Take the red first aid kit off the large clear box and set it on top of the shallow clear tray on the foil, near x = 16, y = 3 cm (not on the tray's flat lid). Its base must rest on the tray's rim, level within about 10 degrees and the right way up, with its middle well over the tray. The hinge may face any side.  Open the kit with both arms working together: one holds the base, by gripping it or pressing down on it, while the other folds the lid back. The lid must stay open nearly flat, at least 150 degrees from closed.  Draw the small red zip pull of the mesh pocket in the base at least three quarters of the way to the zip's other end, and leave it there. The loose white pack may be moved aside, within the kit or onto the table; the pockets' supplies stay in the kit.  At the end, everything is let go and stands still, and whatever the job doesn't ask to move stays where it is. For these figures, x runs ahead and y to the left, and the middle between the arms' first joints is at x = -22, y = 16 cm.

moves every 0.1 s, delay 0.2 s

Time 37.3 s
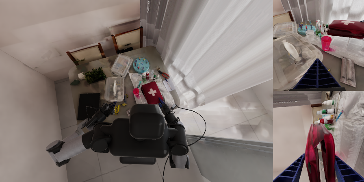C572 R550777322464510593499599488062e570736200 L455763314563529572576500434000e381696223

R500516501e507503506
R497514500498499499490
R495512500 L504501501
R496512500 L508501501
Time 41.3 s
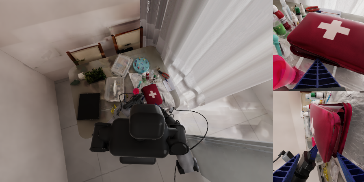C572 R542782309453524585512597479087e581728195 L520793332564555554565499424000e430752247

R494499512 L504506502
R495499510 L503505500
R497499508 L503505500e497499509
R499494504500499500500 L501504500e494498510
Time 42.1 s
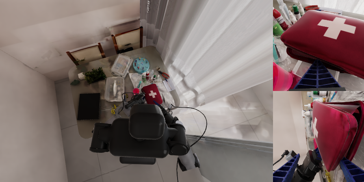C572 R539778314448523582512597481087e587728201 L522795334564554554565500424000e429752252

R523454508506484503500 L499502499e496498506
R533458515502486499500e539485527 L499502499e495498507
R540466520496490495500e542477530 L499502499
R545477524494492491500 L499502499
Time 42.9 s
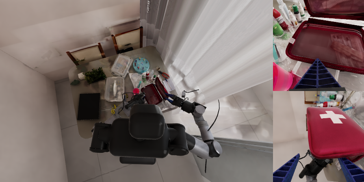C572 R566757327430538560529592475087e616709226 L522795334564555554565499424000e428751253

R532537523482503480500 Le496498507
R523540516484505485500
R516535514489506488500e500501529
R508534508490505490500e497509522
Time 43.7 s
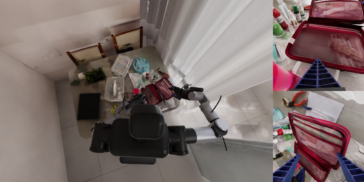C572 R582784340462582543554558439087e622698252 L522796334564555554565499424000e427751255

R500493500496502498500 Le497499506
R496483501494504496500 Le497498506
R493479501491506494500
R480485505490506494487
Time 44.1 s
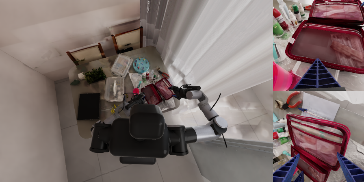C572 R583783340469586539553550432087e621698257 L522796334564555554565499424000e426750255

R472495507489507494487
R459504509487507493478
R453508512486509491484
R447511516484510490476
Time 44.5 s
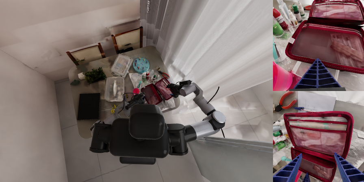C572 R574780341480594528549534420072e617698267 L522796334564555554565499424000e426750256

R447512519483510490483
R454512526490506494479e440519551
R462512530496502497486e448514534
R471510525498501499485
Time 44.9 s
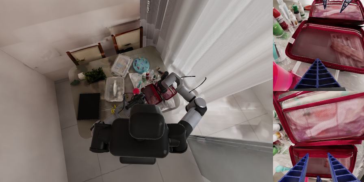C572 R550786349497600508541508409039e595708292 L522796334564555554565499424000e426750256

R477507523499501499491
R487506516499501499493
R491503509
R498501504 Le498499505
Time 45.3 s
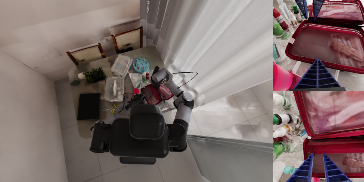C572 R540790357498600505540505409023e580710301 L522796334564555554565499424000e426750256

R499500502 Le498499505
hold
hold
hold
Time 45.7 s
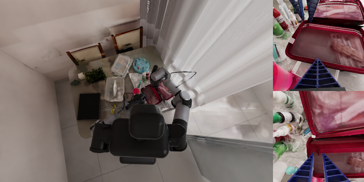C572 R539791358499600505540505408022e577710302 L522796334564555554565499424000e425750257

R500503501500497500500
R500507501500495500500
R500508500500497500500
R500507500
R501507499
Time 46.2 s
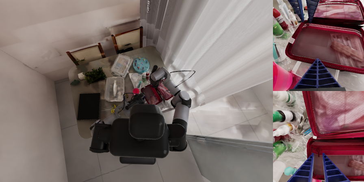C572 R539792359498600505544505410022e576711302 L522796334564555554565499424000e425750257

R501507499
R501504499500500500478
R500502499500500500478
R500501500500500500491
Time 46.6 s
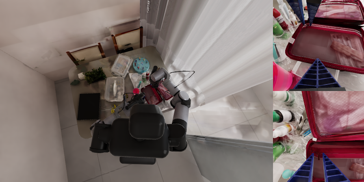C572 R539795359499600505544505410009e575712302 L522796334564555554565499424000e425750257

R500500500500500500492
R500500500500500500492
R500500500500500500492
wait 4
R502500497
R503500493
R507500485
R510499478
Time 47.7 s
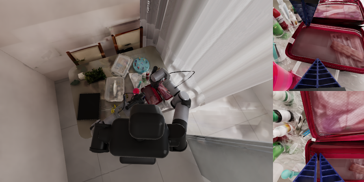C572 R540795358498600506544506411008e578712301 L522796334564555554565499424000e425750257

R513499472
R514500469
R514499469
R515499469
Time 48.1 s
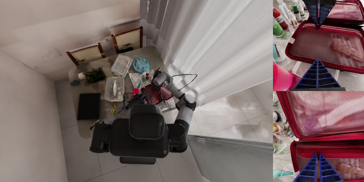C572 R545795347498600505544506410008e588713295 L522796334564555554565499424000e425750257

R515499468
R515499469
R513499472e519504477
R512499475e516504478
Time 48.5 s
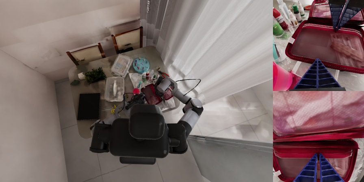C572 R551795334498600505544505411008e599714287 L522796334564555554565499424000e425750257

R509499483
R505499490
R503499496
hold
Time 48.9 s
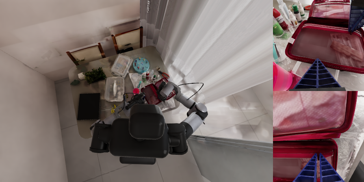C572 R555795327499600505545505411008e604714280 L522796334564555554565499424000e425750257

hold
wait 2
R500499501500500500514
R500499501500500500512
R500495501500500500508 L501497501
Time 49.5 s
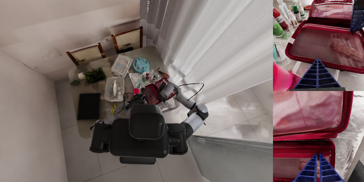C572 R555795326498600505545505411010e605714280 L522796334564555554565499424000e425750257

R500492500 L503494501
R500483500 L505487502500500501514
R500477499 L506480502500500500506
R502469500501500500511 L500475499501500498506
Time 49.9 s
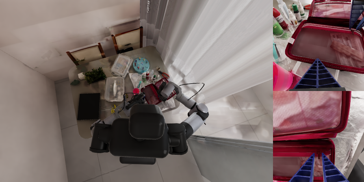C572 R556791326499600505544505411018e606712280 L521795333562557553565500424003e425750257

R504465499501500500511 L492474495502500497500
R505467499501499500513 L486477491501500498511
R504471498500499500508 L486477490501500498509
R503480499500500500507 L492480494501500498508
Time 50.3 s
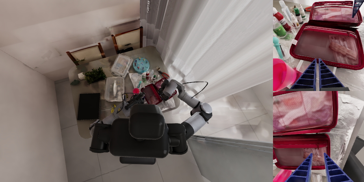C572 R557778326499600506544506411032e609706280 L518789330562558553565500424012e422749256

R502488500 L496485496
R500495499 L500489499
R499498500 L502492501
L503493502
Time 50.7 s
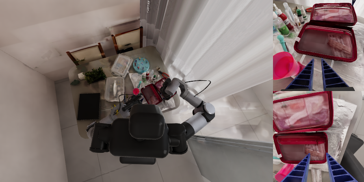C572 R559772325499600506544506411039e610703280 L515785328562557553565500424019e418748254

L503493502
L503493502
L503493502
L502495502
L501496501
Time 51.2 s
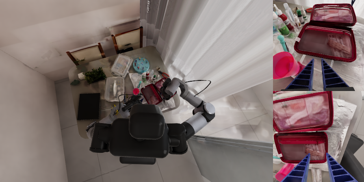C572 R558772325499600506544506411039e610703280 L515784328563557553565500424019e418748254

L501498501
hold
hold
hold
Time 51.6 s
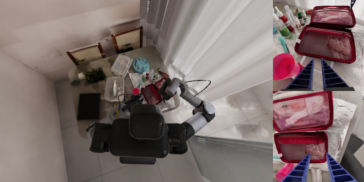C572 R558772325499600506544506411039e610703280 L515783328563556553565500424019e418748254

hold
hold
hold
hold
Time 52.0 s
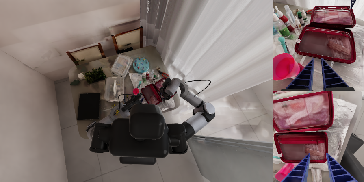C572 R558772325499600506544506411039e610703280 L515783328563556553565500424019e418748254

hold
hold
hold
hold
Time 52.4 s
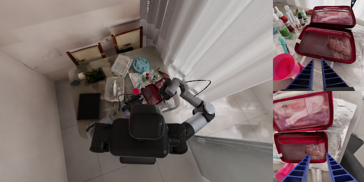C572 R558772325499600506544506411039e610703280 L515783328563556553565500424020e418748254

hold
hold
hold
hold
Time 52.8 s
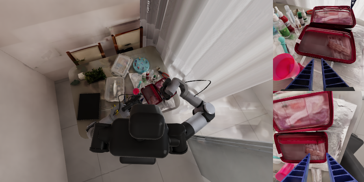C572 R558772325499600506544506411039e610703280 L515783328563556553565500424019e418748254

done
